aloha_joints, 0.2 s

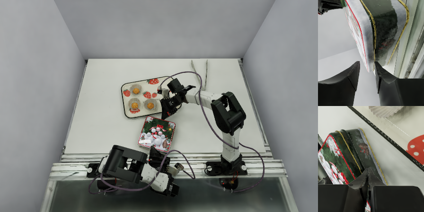R joints 35 116 78 -31 -36 7, 275 17 54, -11 65 -75, 54 -59 -59, 0. L joints -107 115 54 -61 -68 -29, 85 73 63, 94 -8 -33, -32 11 -94, 24. Camera -169 45 952, 50 -1 -86, -1 -100 0
[-1.872, 2.005, 0.940, -1.058, -1.178, -0.502, 0.29, 0.605, 2.019, 1.364, -0.542, -0.636, 0.123, 0.00]

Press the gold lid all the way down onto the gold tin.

[-1.861, 1.968, 0.935, -1.017, -1.212, -0.457, 0.29, 0.614, 1.977, 1.352, -0.527, -0.626, 0.130, 0.00]
